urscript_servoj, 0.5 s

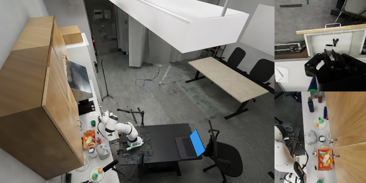R joints 28 39 -67 -133 57 136 -93, 378 -333 48, 0 -1 -100, -23 97 -1, 27. Camera -3 1060 2001, -6 -74 -67, -100 8 0
servoj([0.4882, 0.6885, -1.1641, -2.3139, 0.9974, 2.3704, -1.6159])
rq_move(179)

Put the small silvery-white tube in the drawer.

servoj([0.3826, 0.7837, -1.0276, -2.2772, 1.1343, 2.4020, -1.6968])
rq_move(254)
